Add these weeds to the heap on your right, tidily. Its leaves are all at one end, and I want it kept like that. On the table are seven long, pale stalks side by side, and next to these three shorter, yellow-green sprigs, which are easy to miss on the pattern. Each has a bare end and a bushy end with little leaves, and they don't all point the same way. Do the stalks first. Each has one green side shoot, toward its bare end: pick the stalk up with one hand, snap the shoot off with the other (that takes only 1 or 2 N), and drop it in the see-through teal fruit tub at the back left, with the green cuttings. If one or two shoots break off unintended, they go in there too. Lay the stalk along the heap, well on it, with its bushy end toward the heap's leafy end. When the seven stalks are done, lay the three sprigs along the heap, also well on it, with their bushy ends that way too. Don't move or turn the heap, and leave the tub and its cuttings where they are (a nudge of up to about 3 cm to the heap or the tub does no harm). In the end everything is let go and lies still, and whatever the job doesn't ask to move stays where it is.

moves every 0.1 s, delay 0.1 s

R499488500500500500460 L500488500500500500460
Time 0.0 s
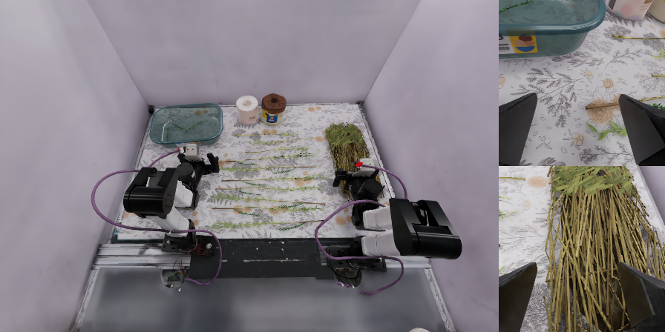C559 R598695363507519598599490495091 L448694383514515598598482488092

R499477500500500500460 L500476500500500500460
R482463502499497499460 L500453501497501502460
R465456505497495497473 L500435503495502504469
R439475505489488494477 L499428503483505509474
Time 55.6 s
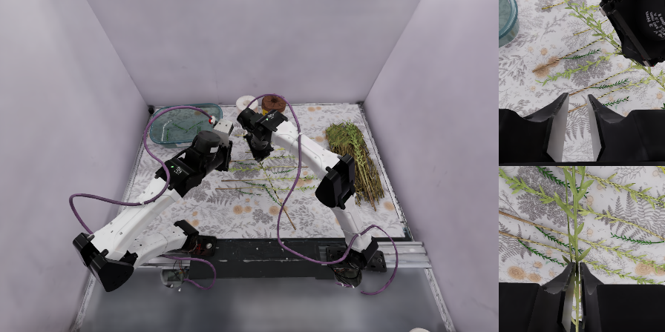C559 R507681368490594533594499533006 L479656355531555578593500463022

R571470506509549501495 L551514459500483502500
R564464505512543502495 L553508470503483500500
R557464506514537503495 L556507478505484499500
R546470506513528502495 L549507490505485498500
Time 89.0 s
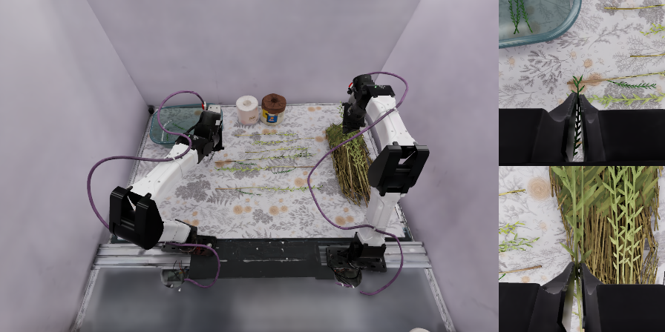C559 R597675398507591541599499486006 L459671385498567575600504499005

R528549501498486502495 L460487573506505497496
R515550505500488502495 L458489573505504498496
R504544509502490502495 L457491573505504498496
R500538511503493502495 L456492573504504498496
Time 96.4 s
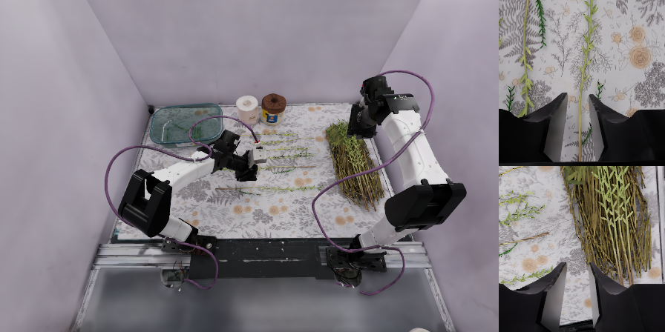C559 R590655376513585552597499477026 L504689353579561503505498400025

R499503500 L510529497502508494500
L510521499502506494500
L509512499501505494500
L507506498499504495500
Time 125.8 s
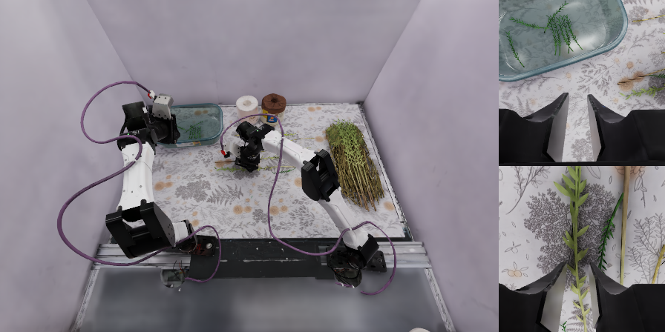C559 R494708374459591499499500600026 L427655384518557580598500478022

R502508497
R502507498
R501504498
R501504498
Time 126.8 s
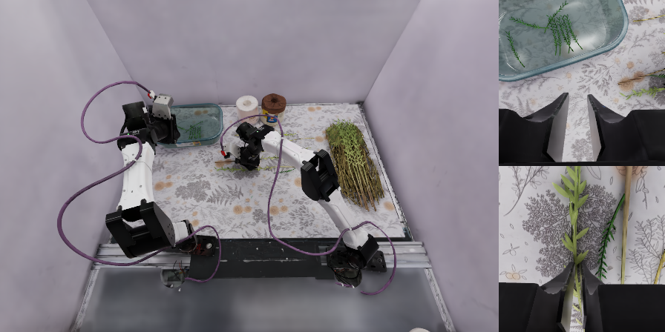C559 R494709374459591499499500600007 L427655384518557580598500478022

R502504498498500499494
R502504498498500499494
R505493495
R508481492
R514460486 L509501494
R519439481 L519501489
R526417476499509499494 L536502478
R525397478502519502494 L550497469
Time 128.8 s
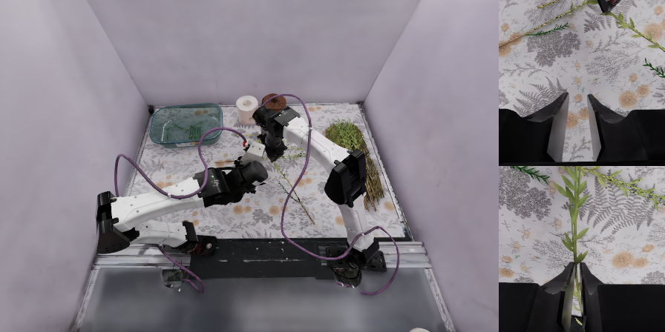C559 R520683369494596527595497532007 L499665340525561575594505465022

R545467507515550503494 L548498495505487495500
R545472505513545502494 L544500501505489496500
R540474505513537502494 L532499504504492496500
R536475504512530501494 L525496505504494497500
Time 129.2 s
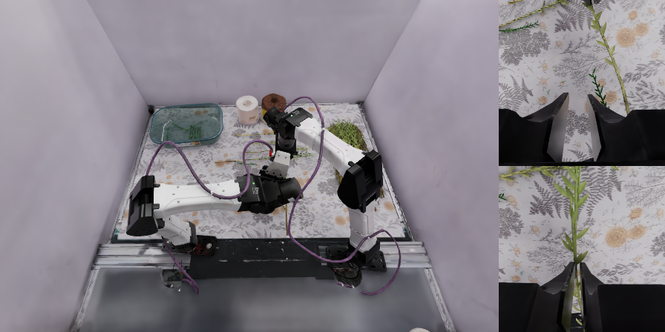C559 R531681367508595531599495489007 L516669336520560578596504472022

R527473506511521501494 L514491505504495496500
R518472509511513501494 L508487504504496496500
R513473509511508501494 L503486503504497497500
R512473508510506501494 L501486503504497498500
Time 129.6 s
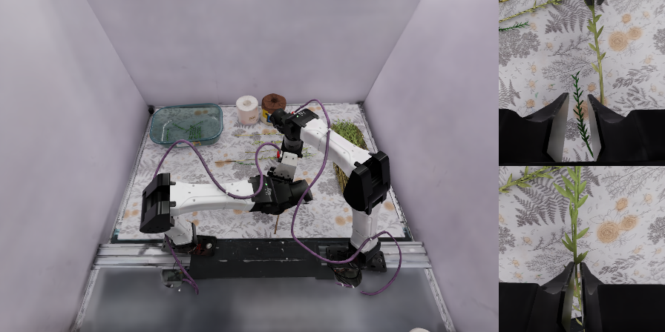C559 R536681367514594531596495472007 L521671337519560578597503474022

R512474508510505500494 L501486503504498498500
R511473508510504501494 L501486502504498498500
R510474508509504501494 L499489502503498499500
R507481506507503501494 L498493501
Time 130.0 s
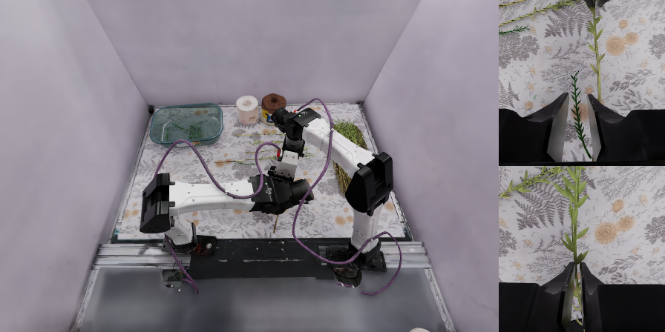C559 R538678367515593534595497469007 L522669337519557580597501476022

R503492504503501500494 L497497501
R500500502 L496500500
R498503501 L497502499
R498503501 L499501499
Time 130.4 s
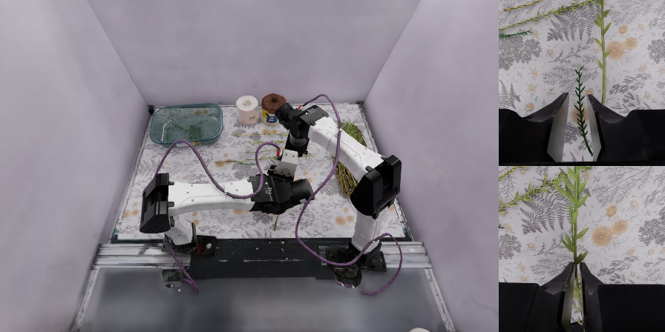C559 R540674368515591539594499466007 L521668338518556581597502477022

R498503501
R498503501
R498503501
R498503501
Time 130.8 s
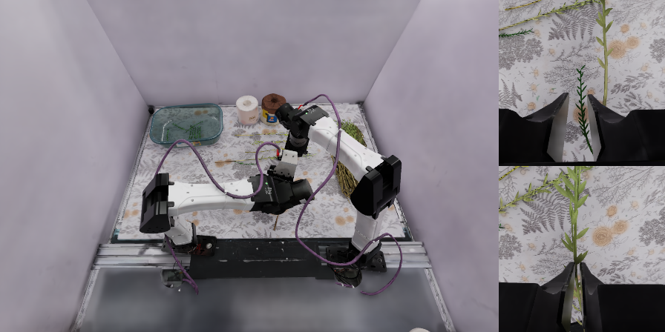C559 R539673368515591539594499466007 L521668338518556581597502477022

R498504500
R499504500
R499503499
hold
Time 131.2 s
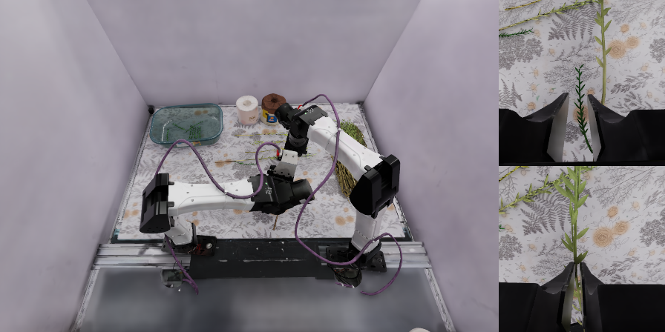C559 R539674369515591539594498466007 L521668338518556581597502477022

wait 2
L502504507
L504507514500499500500
L504511514
L503516511
L502522507
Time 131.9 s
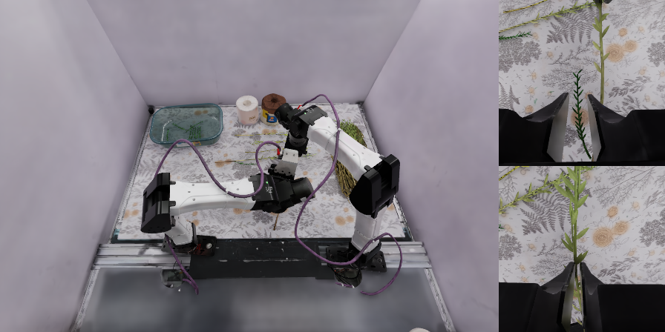C559 R539674369515591538594498467007 L522668339518555581597501478022

L500528504
L498529504
L498525503
L498517504
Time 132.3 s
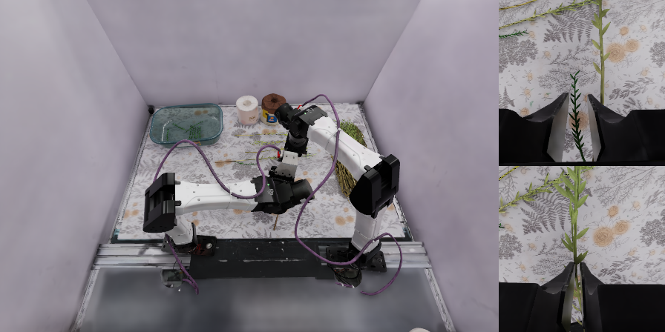C559 R539674369515591538594499467007 L523672340518555581597501478022

L498512503
L497512503
L496512503
L496512503
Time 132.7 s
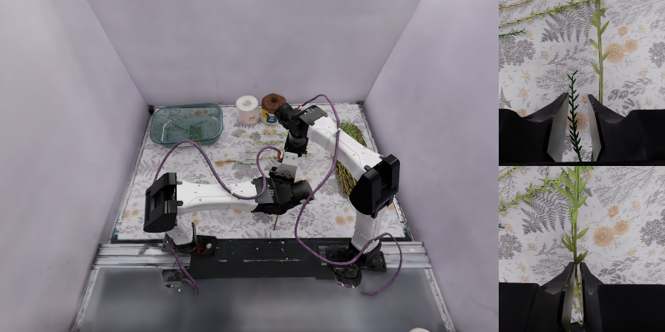C559 R539674369515591538594499467007 L524673340519555582597500478022

L495512503
L496511503
L498507502
L500503501
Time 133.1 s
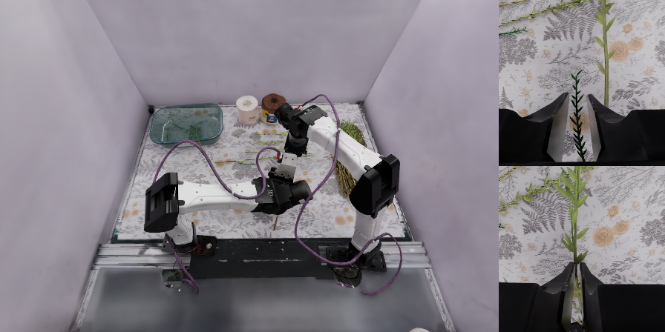C559 R539674369515591538594499467007 L522676341517556581597502478022

hold
hold
hold
hold
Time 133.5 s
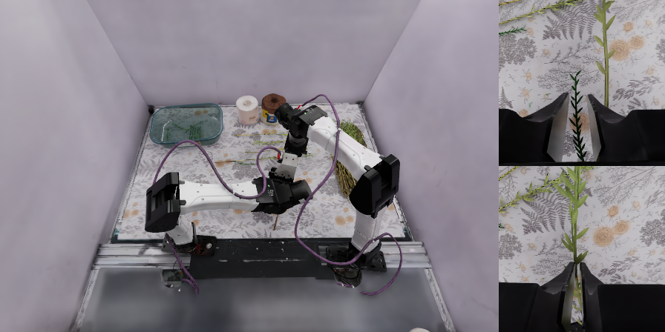C559 R539674369515591538594499467007 L523676341518556581597502477022

L499500500500500500477
L499500500500500500477
L499500500500500500486
hold
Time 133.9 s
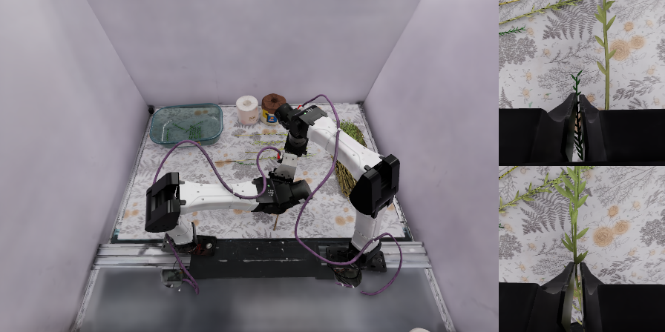C559 R539674369515591538594498467007 L523676341518556581597502477005

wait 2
L492499500500491500496
L484499499500483500496
L476499498500477500496
L469498496501474501496
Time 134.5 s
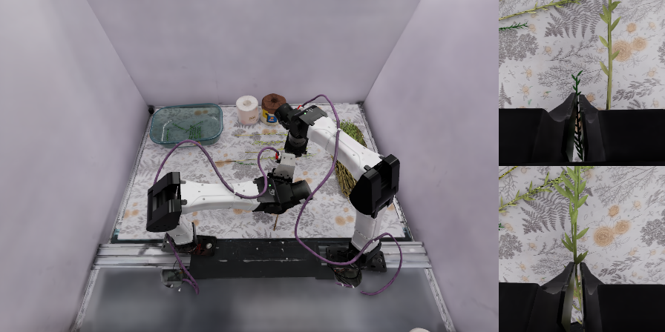C559 R539674369514591538594499467007 L522677341513557581599500484005

L465496492502480502496
R502499499 L464494489503487504496
R504499500 L465484488503494506496
R505499501501500497494 L467473488502498507496
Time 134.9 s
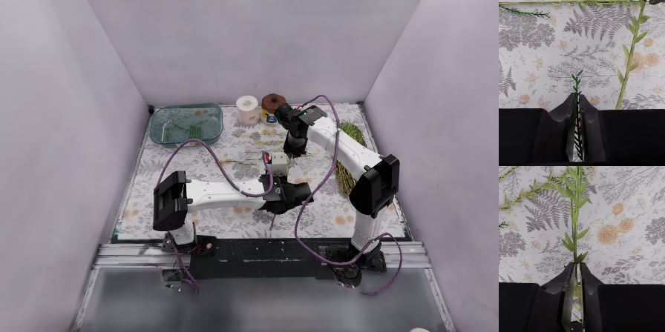C559 R537675368512592537594501467007 L517677341500557582600495504005

R514499510501499497494 L452462493501500508496
R522499516501498497494 L441453500501500507496
R533499527500497499494 L429461513501500504496
R541499536501495500494 L416476524500500504496
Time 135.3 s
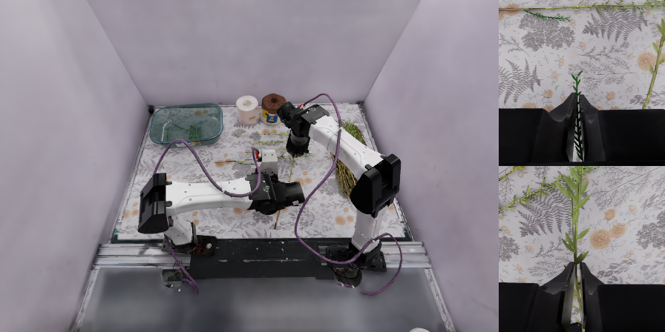C559 R542674371515591538595497468007 L506667339498557582600497504004

R548500545501490502494 L414495538499501506496
R551499551501486504494 L428500546498503504496
R553498552502482505494 L444501556499506502496
R554496551502479506494 L455501562499509502496
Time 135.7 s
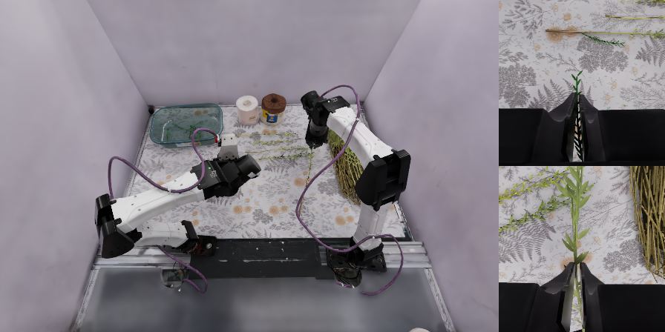C559 R563675382518591536595493471007 L475665351489558580599500513004

R554496543502478506494 L462501568499512501496
R555496539503478506494 L467499572500513500496
R551503530503479506494 L470498576501514499496
R546509525503480506494 L471498578501514498496
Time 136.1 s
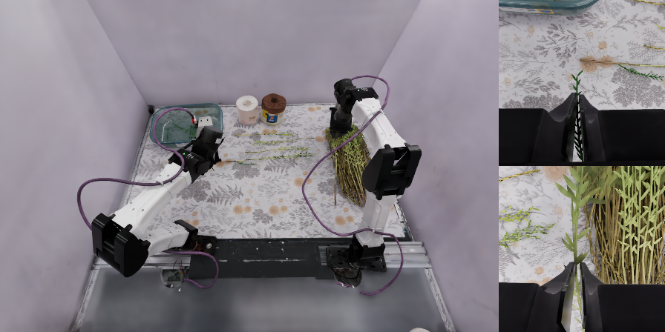C559 R586676393512592537598494483007 L455669370485563576599503517004

R532522521504483506494 L471491581504514497496
R520531521504485506494 L470482586507512496496
R506538518505488506494 L468481587508511497496
R496540516505491506494 L466483586508510498496
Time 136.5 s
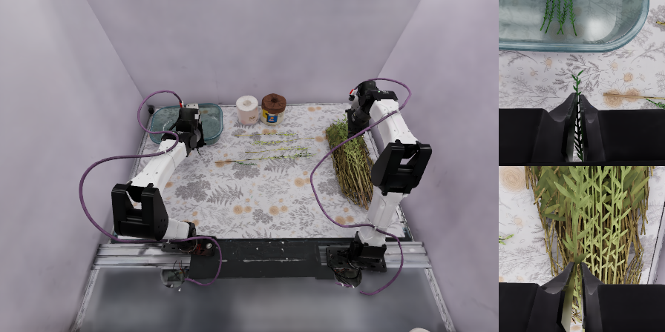C559 R602683396507593536600494494007 L440674391488568572599504514004

R491536515506494506494 L463486585507509498496
R490529517507496506494 L461487583506508499496
R490520518507497505494 L462498579506507499496
R489515517507498505494 L465510572505507499496
